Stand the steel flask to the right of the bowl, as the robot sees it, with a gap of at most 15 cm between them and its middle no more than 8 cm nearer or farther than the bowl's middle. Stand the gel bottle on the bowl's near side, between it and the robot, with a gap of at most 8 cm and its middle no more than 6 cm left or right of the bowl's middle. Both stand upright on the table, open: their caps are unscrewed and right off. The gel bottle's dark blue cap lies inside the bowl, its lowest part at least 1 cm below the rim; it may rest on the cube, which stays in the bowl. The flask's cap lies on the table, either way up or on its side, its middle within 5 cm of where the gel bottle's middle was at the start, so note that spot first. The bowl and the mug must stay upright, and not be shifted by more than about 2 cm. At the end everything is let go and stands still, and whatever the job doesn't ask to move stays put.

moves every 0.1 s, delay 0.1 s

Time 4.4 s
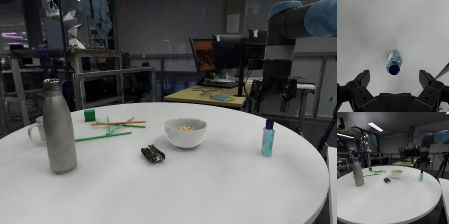C515 R578545409500600501597499523085

R499498499
R499498500
R499497500
R499497500
R499497501
R499498501
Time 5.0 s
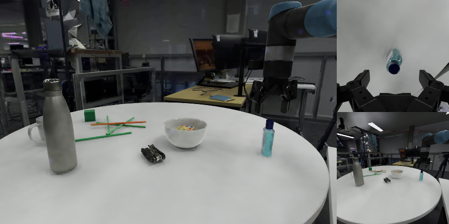C515 R578545409500600500597500523085

hold
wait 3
R500508501
R500522501
R501529500
R501527499
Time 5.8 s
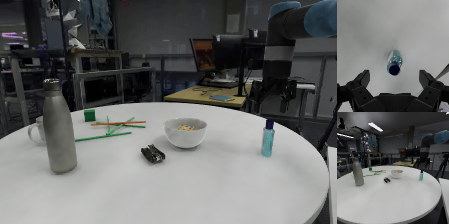C515 R577546410500600501597500523085

R501520498
R501513498
R501508498
R501505498
R501504498
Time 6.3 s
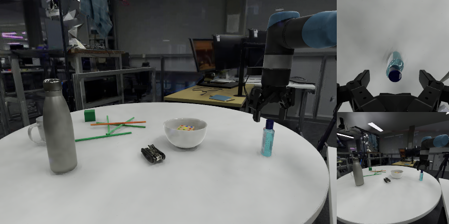C515 R577551410500600501597500523085

R501503498
R501502498
hold
hold
hold
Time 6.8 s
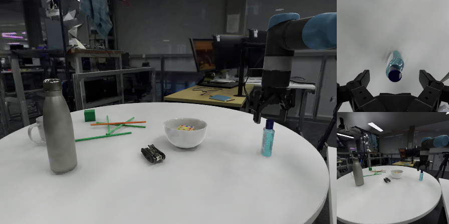C515 R577552409500600501597500524085

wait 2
R500499500499500500460
R500499500499500500460
R500499501499500500460
hold
R499499501500500500460
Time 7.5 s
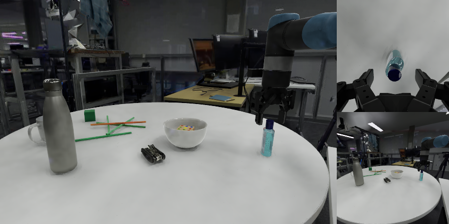C515 R578552409500600500597500523064

R499499501500500500460
R499500501500500500460
R499500500500500500460
R499500500500500500465
R500500500500500500479
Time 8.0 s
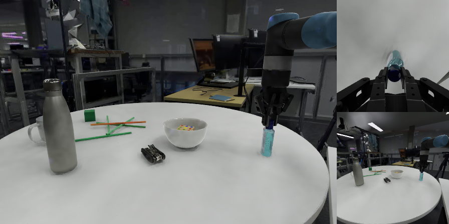C515 R577551409500600500597500523021

R500500499500500500479
R500500499500500500479
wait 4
R500498500
R500495500
R500489500
R500483500
R500483501
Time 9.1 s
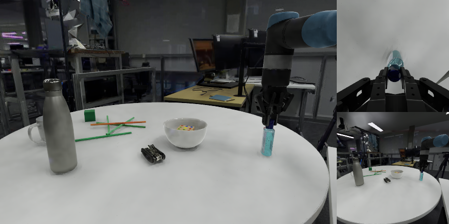C515 R577550409501600499597500523020

R500486501
R500490502
R500494502
R500496502
R500498502
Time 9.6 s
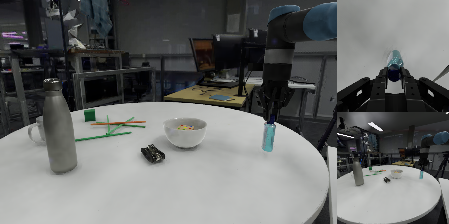C515 R577547409501600499597500523020

R500498502
R500499502
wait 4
R492500501
R470499502
R439500502
R407503497
